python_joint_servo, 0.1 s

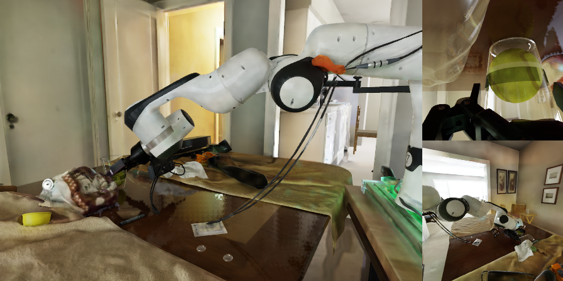R joints 8 84 -17 -44 96 176 -75, 910 -75 55, 81 -1 -59, 3 100 3, 84. Camera 320 717 321, 29 -94 -16, -96 -29 -1
arm.servo_j([0.146, 1.464, -0.305, -0.770, 1.672, 3.071, -1.304])
arm.gripper.move(0.084)

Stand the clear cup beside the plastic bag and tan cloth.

arm.servo_j([0.156, 1.484, -0.322, -0.738, 1.650, 3.085, -1.283])
